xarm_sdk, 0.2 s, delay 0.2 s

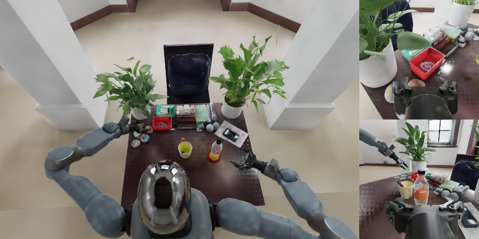R 357 -367 202, 61 72 -34, 76 -65 0, 102. L 644 187 111, 48 -54 -69, -74 -67 1, 81. Camera -92 -40 1299, 55 -1 -84, -5 -100 -2
right.set_servo_cartesian([357.4, -366.9, 202.3, -179.7, -70.3, 49.4])
right.set_gripper_position(842)
left.set_servo_cartesian([644.1, 187.1, 110.5, 179.5, -46.6, -47.5])
left.set_gripper_position(666)

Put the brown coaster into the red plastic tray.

right.set_servo_cartesian([357.5, -366.8, 202.5, -179.7, -70.3, 49.3])
right.set_gripper_position(850)
left.set_servo_cartesian([647.1, 214.8, 75.3, 180.0, -47.3, -52.9])
left.set_gripper_position(670)
